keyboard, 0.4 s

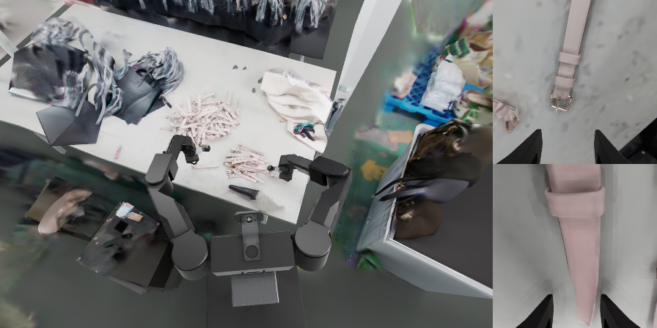R 211 1338 616, 22 97 -6, 26 0 97, 32. L -320 1251 687, 1 100 0, 26 0 -97, 36. Camera 1354, -2 88 47, 100 2 0

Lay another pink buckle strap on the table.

R> r10 w4
